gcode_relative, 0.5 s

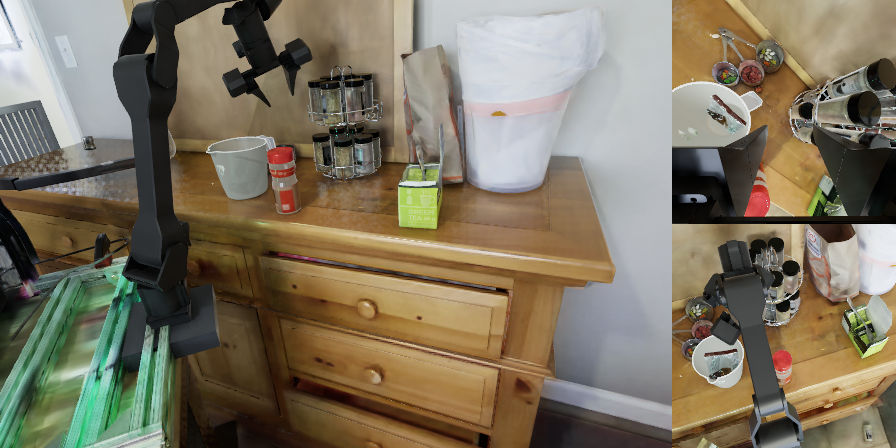R 295 302 214, 30 37 -88, 95 -5 30, 53. Camera 134 -593 347, 25 85 -46, 94 -32 -9

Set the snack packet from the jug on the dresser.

G91 G1 X-62.2 Y18.5 Z-40.0 A-14.1 B0.6 C32.8 S52.6
